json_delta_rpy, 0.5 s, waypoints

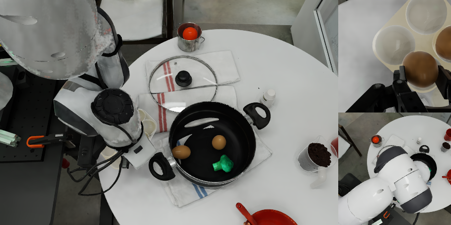R 330 -98 47, -10 10 -99, 10 99 9, 39. Camera 451 -351 765, 0 46 -89, 100 -6 -2

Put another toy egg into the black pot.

{"arm": {"position": {"x": 10.4, "y": 0.5, "z": 91.1}, "rotation": {"roll": -0.6, "pitch": 0.2, "yaw": -0.4}, "grip": 0.00}}
